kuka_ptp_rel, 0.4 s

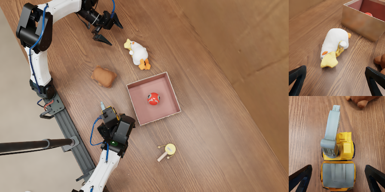R joints 38 86 39 -19 -26 -45, 195 -4 58, 1 57 -82, 100 -2 0, 81. L joints 31 119 82 -56 59 92, 391 318 108, 42 -76 -50, -86 -50 4, 91. Camera 282 -126 1129, 8 14 -99, 87 -49 1

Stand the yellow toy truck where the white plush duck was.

R: PTP_REL {A1 0.02, A2 0.02, A3 0.03, A4 -0.05, A5 0.12, A6 0.13}
R: GRIP(79.5)
L: PTP_REL {A1 -0.07, A2 0.03, A3 -0.10, A4 0.03, A5 -0.11, A6 -0.22}
L: GRIP(92.5)
